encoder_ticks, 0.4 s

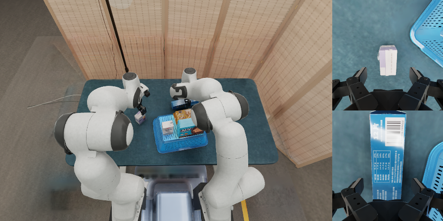R joints 21 37 -8 -105 8 141 36, 627 -105 41, 0 0 -100, -96 -29 0, 85. L joints -6 5 2 -138 -1 143 -7, 490 216 142, -1 0 -100, -67 -75 1, 76. Camera -102 34 1125, 52 0 -86, 1 -100 0
2282,2472,1955,854,2134,3658,2461,85,1983,2101,2070,475,2042,3670,1971,76

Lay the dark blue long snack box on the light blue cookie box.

2279,2491,1959,861,2136,3669,2459,45,1983,2101,2070,475,2042,3670,1971,76
